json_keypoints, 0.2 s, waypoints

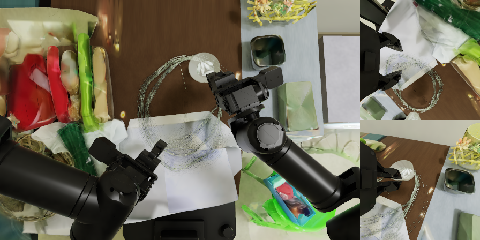R 509 -100 115, 42 18 -89, -82 -35 -45, 3. L 267 75 104, 20 -13 -97, 80 -55 24, 68. Camera 301 -1 852, 11 0 -99, 0 -100 0
{"right": {"points": [458.4, -121.0, 222.2, 517.9, -95.8, 120.4, 499.2, -103.7, 110.0]}, "left": {"points": [242.4, 90.4, 220.8, 301.7, 50.7, 114.7, 231.4, 99.4, 93.8]}}

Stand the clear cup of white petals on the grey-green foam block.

{"right": {"points": [439.3, -157.0, 248.8, 498.7, -134.8, 146.4, 482.0, -141.1, 137.4]}, "left": {"points": [242.4, 90.7, 220.8, 302.1, 50.6, 114.9, 230.9, 99.9, 93.6]}}
